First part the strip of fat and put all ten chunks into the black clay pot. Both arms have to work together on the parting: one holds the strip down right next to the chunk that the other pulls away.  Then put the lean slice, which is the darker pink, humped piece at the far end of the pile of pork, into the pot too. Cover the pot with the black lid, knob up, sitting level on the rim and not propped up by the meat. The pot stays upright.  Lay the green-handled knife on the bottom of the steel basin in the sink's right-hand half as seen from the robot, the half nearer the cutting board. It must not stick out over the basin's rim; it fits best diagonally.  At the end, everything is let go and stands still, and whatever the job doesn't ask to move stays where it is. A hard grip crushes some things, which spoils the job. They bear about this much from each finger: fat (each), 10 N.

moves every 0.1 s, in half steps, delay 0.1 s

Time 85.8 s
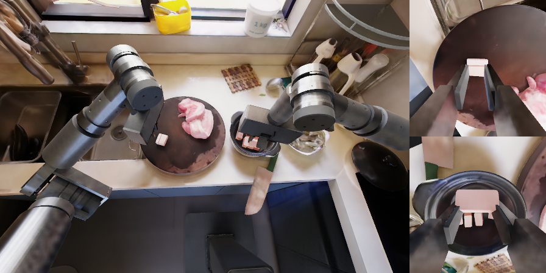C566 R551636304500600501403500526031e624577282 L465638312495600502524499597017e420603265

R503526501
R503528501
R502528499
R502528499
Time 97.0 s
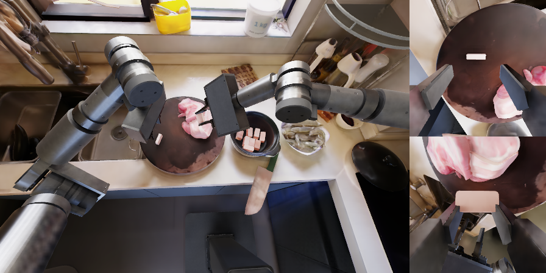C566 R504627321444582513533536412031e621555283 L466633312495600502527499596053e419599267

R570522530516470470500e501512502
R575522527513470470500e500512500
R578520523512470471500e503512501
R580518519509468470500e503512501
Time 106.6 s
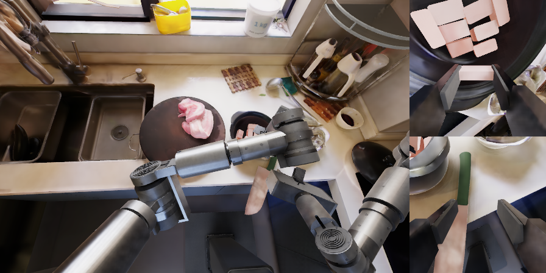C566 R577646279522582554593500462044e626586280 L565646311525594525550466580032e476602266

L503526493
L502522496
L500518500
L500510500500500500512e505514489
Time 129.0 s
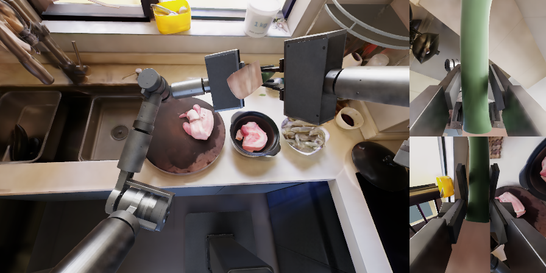C566 R543584328463567565523574437027e637574285 L551586333596472503477426563027e456622256

L500500500500500500491
L500500500500500500491
L500500500500500500491
hold
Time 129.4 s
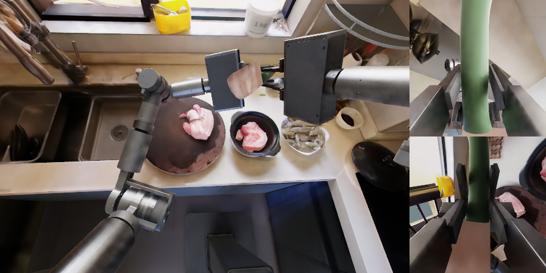C566 R543584328463567565523574437027e637574285 L551586333596472503477426563027e456622256

hold
hold
R500498500500500500520
R500498500500500500520
R499500498500500500508
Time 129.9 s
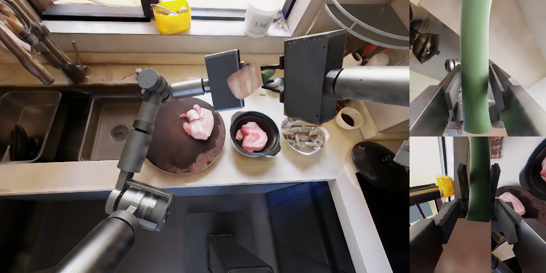C566 R543584328463567565523574437043e637574285 L551587333596473503477426563027e456622256

hold
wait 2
R508486487
R516472473
R516464470500500500521
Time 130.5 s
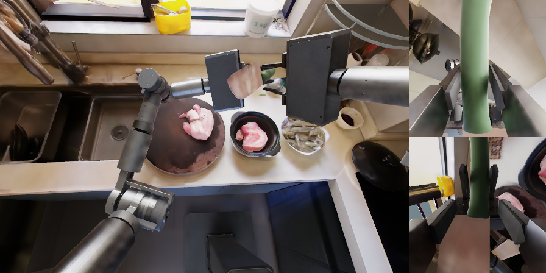C566 R544582326463567565524574437047e638573285 L551587333596473503477426563027e456622256

R518464469500500500521
R512472478501500502514
R506482487501500502509
R503492493
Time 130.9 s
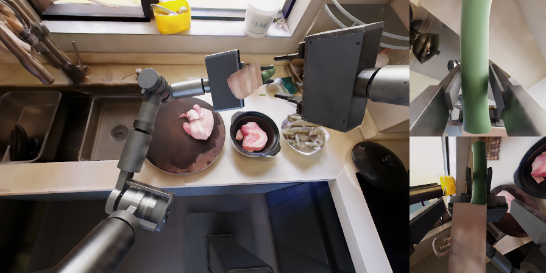C566 R547576321463567565523574437075e638569286 L551587333596473503477426563027e456622256

hold
hold
hold
L498506501503500505490e497498502
L489526502514498514490e484496505
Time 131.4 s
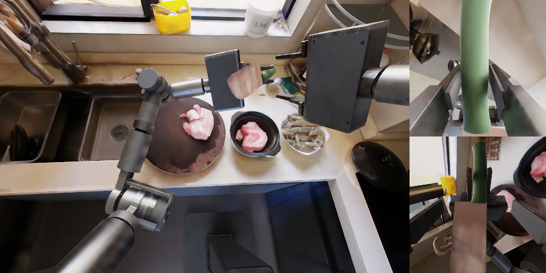C566 R547575320463567565523574437076e638569286 L551587333596473503477425563027e455621256

L476550504529494526490e468494507
L459574510543494539490e453492509
L436592519554494548490e443486511
L409604526562496557490e431484512
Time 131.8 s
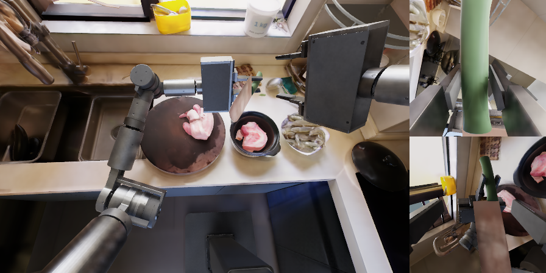C566 R547575320463567565523574437076e638569286 L544600334600496502495408540027e448620257

L382614535566498567490e423478510
L352612545567502573490e417474509
L322602550566508579490e415468506
L300586553561510582490e414464504
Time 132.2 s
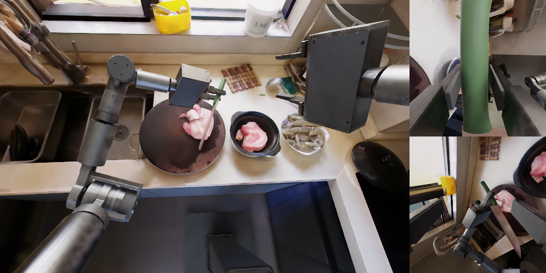C566 R547575320463567565523574437076e638569286 L518625342590543511544411491027e433615259

L283564552556512581490e415464499
L274540546548516581490e418462496
L277516540539516577490e425460495
L290494531530512571490e432462492
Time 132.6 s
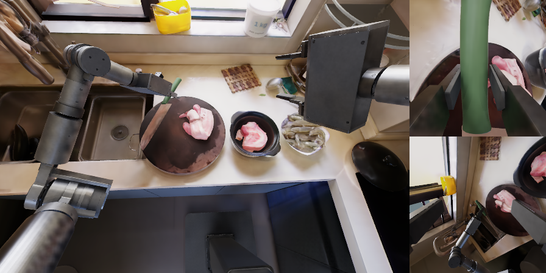C566 R547575320463567565523574437076e638569286 L466638354547582531583470453027e415607259

L315478521525510563490e443468490
L346472513517510551490e453472490
L386476506510506537490e466478492
L436482504507502522490e480488494
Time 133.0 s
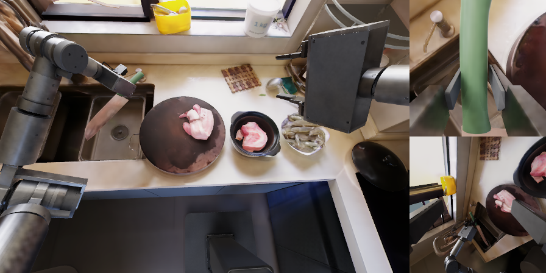C566 R547575320463567565523574437076e638569286 L436634357518590540583507445027e405602257

L477492501503500508490e492494498
L496498501
hold
hold
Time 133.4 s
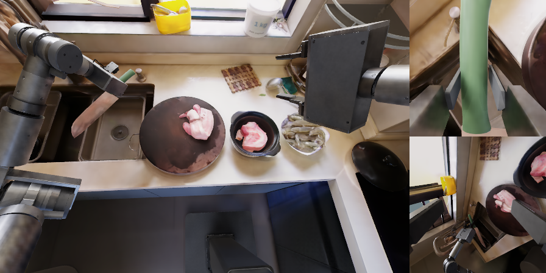C566 R547575320463567565523574437076e638569286 L430632357512590542582514445027e403601257

hold
L498514504e501504497
L492554513499502498490e503518491
L483604518498502497490e505534482
L471650514e507548471
L462676504e508556466
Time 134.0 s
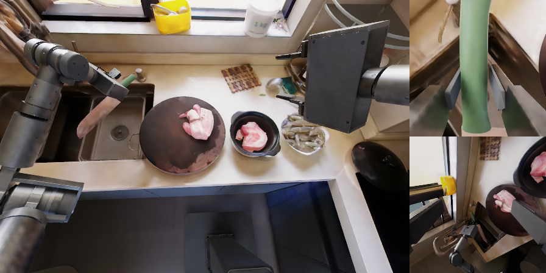C566 R547575320463567565523574437076e638569286 L426651361514590542582514444027e404606253

L456686488e508556461
L456674477498498501490e506550462
L460644472e507542467
L475592473497498502490e506526480
